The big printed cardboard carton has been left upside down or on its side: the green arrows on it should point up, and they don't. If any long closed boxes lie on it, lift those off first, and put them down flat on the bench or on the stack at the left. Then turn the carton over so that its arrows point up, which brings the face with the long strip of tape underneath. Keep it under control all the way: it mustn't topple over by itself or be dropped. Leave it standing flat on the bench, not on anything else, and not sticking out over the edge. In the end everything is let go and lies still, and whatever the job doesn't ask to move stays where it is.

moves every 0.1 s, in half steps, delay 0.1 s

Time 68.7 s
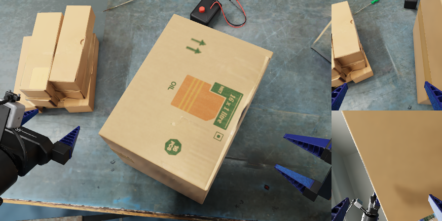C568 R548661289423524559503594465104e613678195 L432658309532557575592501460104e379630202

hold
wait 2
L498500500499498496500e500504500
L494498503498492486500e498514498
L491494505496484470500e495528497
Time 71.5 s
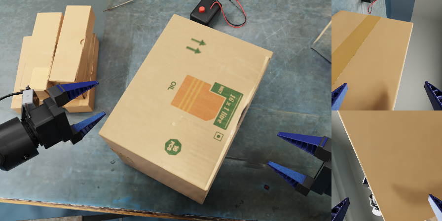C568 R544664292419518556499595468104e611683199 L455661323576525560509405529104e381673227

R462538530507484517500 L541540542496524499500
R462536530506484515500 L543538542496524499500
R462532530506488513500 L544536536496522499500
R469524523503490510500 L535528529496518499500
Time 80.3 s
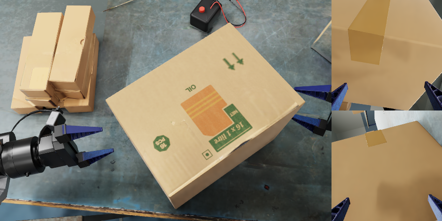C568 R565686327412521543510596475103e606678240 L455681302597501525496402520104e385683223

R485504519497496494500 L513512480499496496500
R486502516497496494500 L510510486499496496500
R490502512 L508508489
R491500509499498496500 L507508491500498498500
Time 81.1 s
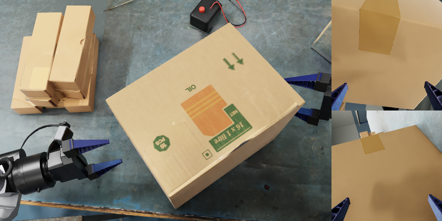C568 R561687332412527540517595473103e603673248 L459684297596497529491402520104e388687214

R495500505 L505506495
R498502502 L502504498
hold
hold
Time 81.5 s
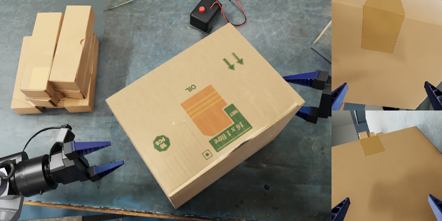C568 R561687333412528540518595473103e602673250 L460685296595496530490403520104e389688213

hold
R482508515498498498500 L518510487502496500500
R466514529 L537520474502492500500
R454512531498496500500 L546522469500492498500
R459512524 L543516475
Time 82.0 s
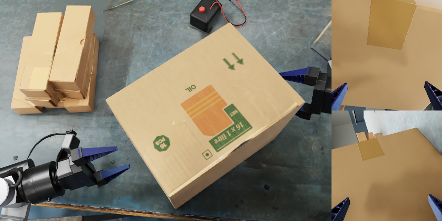C568 R556689337412529538519594473103e600672253 L464688293594496534489402519104e391690208

R470508517 L532510483500498500500
R475506508 L527506494
R474504502 L526506500502498500500
R477506497500498498500 L522504501
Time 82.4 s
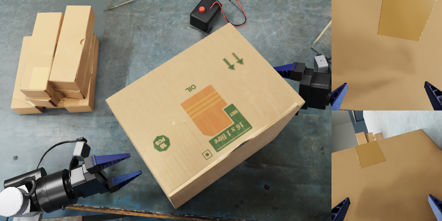C568 R549690340412529538519594473103e597673256 L471690291593496536489402518104e394692204

R485506492 L519500503
R487502492 L515498508
R489502492 L513498508
R493502493 L509500505
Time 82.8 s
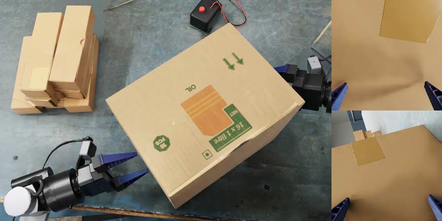C568 R546691339412530537520594472103e597675254 L474691292593495536488402518104e395693205

R491500491 L509500505
R488500490 L511500506
R486500488 L511500508
R481502485 L511500508
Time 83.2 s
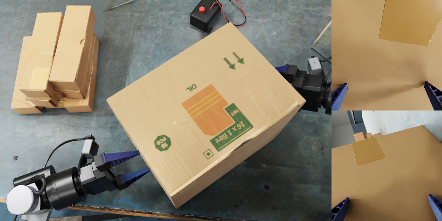C568 R546691339413530539520594472103e598676253 L476691292593495536488402518104e395694206

R481502485498494502500 L507500507
R481502483498492502500 L505500505
R481502483498492502500 L505500503
R481502481498492502500 L503500504
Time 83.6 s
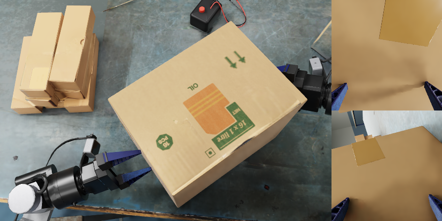C568 R547691340414530541519594472103e598676252 L476691293593495535488402518104e395694207

R479500481498492502500 L503500504
R479500483498492502500 L503500504
R479500481498490500500 L503500504
R479502481498490500500 L503500504
R479502481498490502500 L503500504
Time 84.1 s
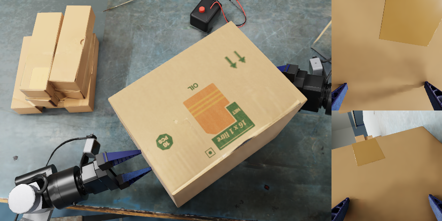C568 R547691340414530541519594472103e598677252 L476691293593495535488402518104e395694207

R477502479498490502500 L505500503
R477502479498490502500 L505500503
R477500479498490502500 L505500503
R477500479498490502500 L505500503
R468502475498490502500 L507500505
R466502473498490502500 L507500505
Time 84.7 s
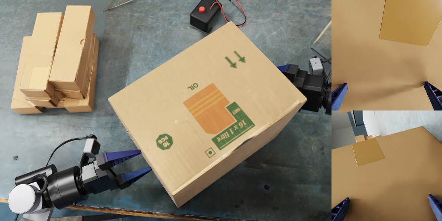C568 R547691340414530541519594472103e598676252 L476691293593495536488402518104e395694207

R468494473500490502500 L505492505
R470486474498488502500 L503486504
R470476474498488502500 L502474502
R470466474498488502500 L502464502
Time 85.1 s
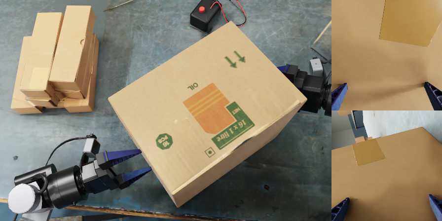C568 R547691340415530542519594472103e599677251 L476690293593496536489402519104e395694207

R468470476500488502500 L504472501
R468478478503488504500 L505482503
R468484478503488504500 L505486503
R468484478503488504500 L505486503
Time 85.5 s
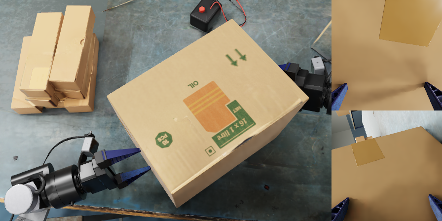C568 R547688339415532542520593470103e599676250 L476688293593497536489402519104e394692207

R468484478503488504500 L505486503
R468484478503488504500 L505488503
R468484476503488504500 L505488503
R468484476503488504500 L505488503
R468484476501486504500 L505488503
R468484478501486504500 L505488503
R468486478501488504500 L505488503
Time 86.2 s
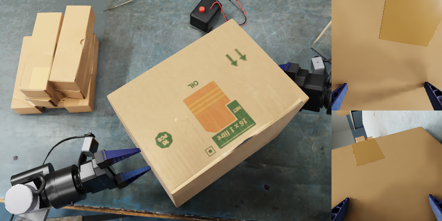C568 R547688339415532542520593470103e599676250 L476688293593497536489402519104e393692207

R468486476501488504500 L505488503
R468486476503488504500 L505488503
R467482471501488504500 L505482505499502496500
R468478462496490503500 L503478510497504496500
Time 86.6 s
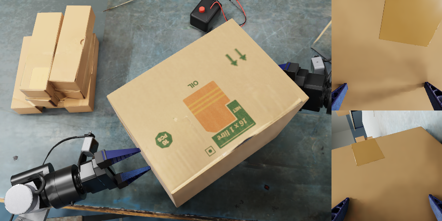C568 R547688339415532542520593470103e600676250 L476688293593497536489402519104e393692208

R469470452494492501500 L500472512495508495500
R470464446492492501500 L496470511493510493500
R470462438490492501500 L492468513491514493500
R470460434488494502500 L490466516489516494500
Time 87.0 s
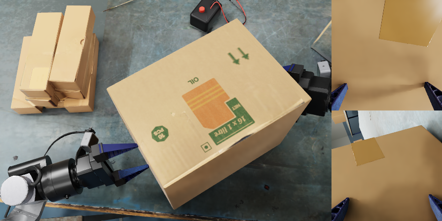C568 R549685335418536544520590462103e604676245 L475684294595496530488404526104e391690213

R471460428484496502500 L491468520485518492500
R470462422481496505500 L493470519483520492500
R466462420479496507500 L493472521481520495500
R464460421479496507500 L495472519479520495500
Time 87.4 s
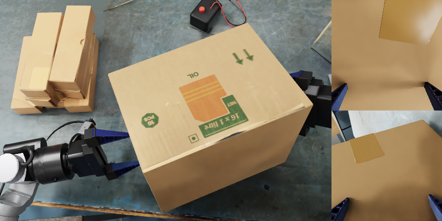C568 R551682326422544545517584448103e610673237 L472680298598495518488409540104e388687224

R463460419477496510500 L497474519477518495500
R461460419474496514500 L499474518475520498500
R460460421472496516500 L500474516472520500500
R460458421470496519500 L504474516470520501500
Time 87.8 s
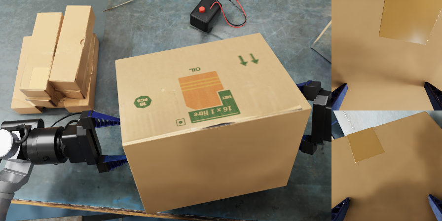C568 R552678316424550542510572432103e616668229 L469676302600496506493418558104e387682236

R459462427471494521500 L506480511470518502500
R460464433471494523500 L507482509470516504500
R461466441469494525500 L507484505469514507500
R466468447469494525500 L508486501469512507500
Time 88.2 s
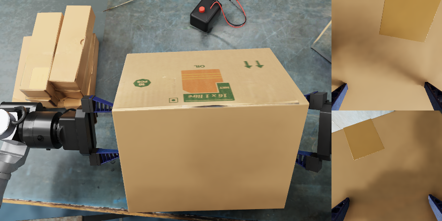C568 R552676307422551535500557418103e618665224 L468673305600499498501432574104e388677245

R469474456470492527500 L510490497469510507500
R472480464470492527500 L509492495469508509500
R474484476469490525500 L507496495469504509500
R475484483471490525500 L509496493471502508500
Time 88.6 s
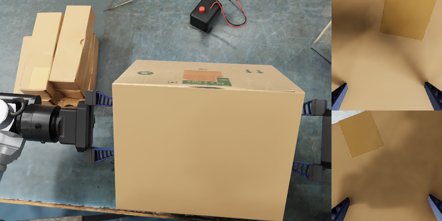C568 R551676300415547523492532406103e618665224 L467674307600507494509456589104e387671249

R478490487471492525500 L513498490471502508500
R478494489469492525500 L515498490469502509500
R476498491469492523500 L515502490469502509500
R477500493469494523500 L517504489469502509500
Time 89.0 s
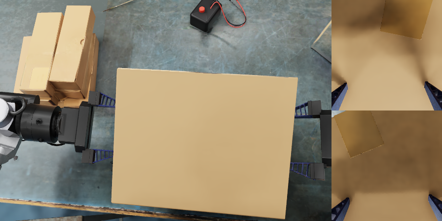C568 R550679299409540511491508401103e616667229 L467678307599515493510480597104e385667249

R477502493469494523500 L517506489469504509500
R479504493471496521500 L517508491471504508500
R479492495482496517500 L513500492484504502500
R481490495488496514500 L511494492488506500500e508508511
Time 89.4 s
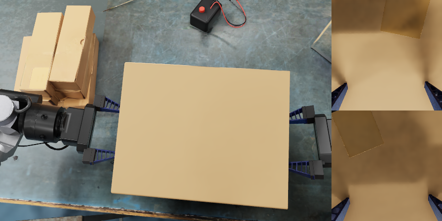C568 R550684299406534504490486402103e614670232 L467683307597523490509502600104e385664251

R483490496488496514500 L511494494486506500500
R483496496488496512500 L513494494488504500500
R481490497490496512500 L515494494490504498500
R481486497496496511500 L513490494493504497500
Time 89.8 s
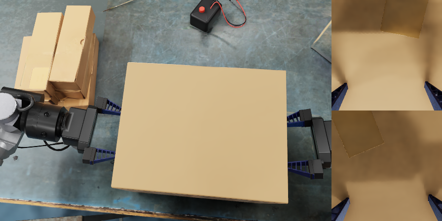C568 R550687298405530501491474404103e613671233 L467686307596526487510514599104e386665253

R483486496497496509500 L516488496495504497500
R483486496495496509500 L516488496493504497500
R484488498494496511500 L514490496493504497500
R482488499494496511500 L516492496493504497500
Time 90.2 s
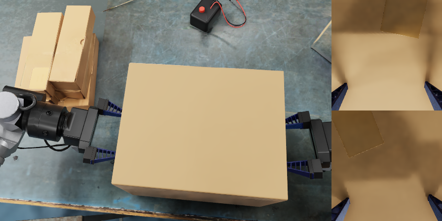C568 R550689298404528500491468406103e612672234 L467688307595528485509519598104e386665254

R482484499497496509500e501494506 L516488496495504497500
R483480496501496508500e503490504 L516482496499504494500
R483478496503496506500 L516478496501504492500
R483480496503496506500 L516480496501502492500
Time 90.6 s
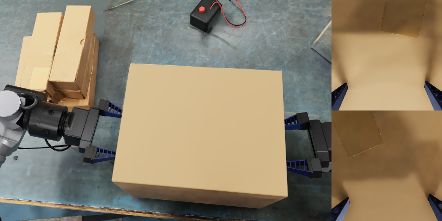C568 R550689298404527499491465407103e612671235 L467689307594529484509523597104e387665254

R483480496503496508500 L516480496503502493500
R483480496503496508500 L516478496501504494500
R483480496503496508500 L516476496501504494500
R483480496503496508500 L514478496501502494500
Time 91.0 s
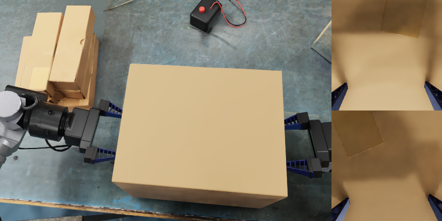C568 R550689299404527499491465407103e612671235 L467689307594529484509522597104e387665254

R483480496503496506500 L516480496501502492500
R483480496503496506500 L516480496501504492500
R483480496503496508500 L516478496501504492500
R483480496503496508500 L516478496501504494500
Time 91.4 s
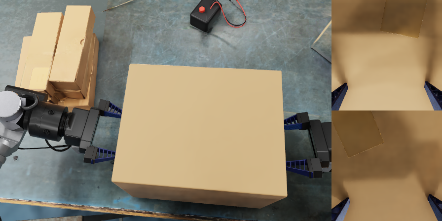C568 R550689299404527499491465407103e612671235 L467690307595529484509523597104e387665254

R483480496503496508500 L516478496501502494500
R483480496503496508500 L516478496501502492500
R483480496503496508500 L515478494501504492500
R483480496503496508500 L516476496501504492500
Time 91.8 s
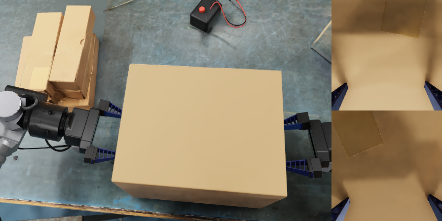C568 R550689299404527499491465407103e612671235 L467690307594529484509522597104e387665254

R483480496503496508500 L516476496501504492500
R483482496503496506500 L516478496501502492500
R483482496503496506500 L516478496501502492500
R483488496503496508500 L516484496501504492500
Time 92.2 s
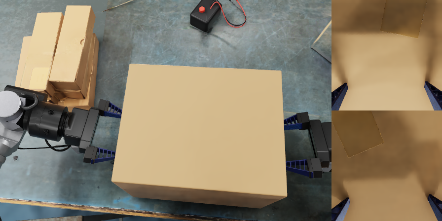C568 R550689299404527499491465407103e612671235 L466690307594529484509522597104e387665254

R483494496503496508500 L516490496501504492500
R485500496503496506500 L514494496501502494500
R487502496503496506500 L511496494501502494500
R489502496501496506500 L510498497501504494500
